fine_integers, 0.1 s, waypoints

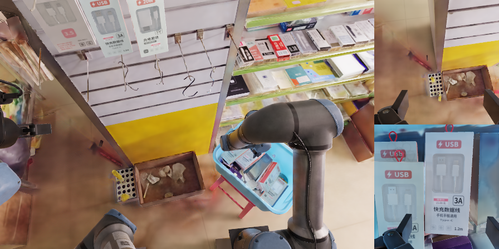R 477 -440 639, -22 -10 -97, -81 -54 24, 88. L 380 369 1278, 48 0 -88, 1 -100 1, 88. Camera 55 -48 1869, 46 -4 -89, -9 -100 0
47681,-44001,63885,25882,-13975,-2153,8760,37966,36886,127780,30387,133,7799,8758

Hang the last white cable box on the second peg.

47698,-44079,63883,25881,-13976,-2183,8352,37967,36887,127782,30387,133,7799,8760
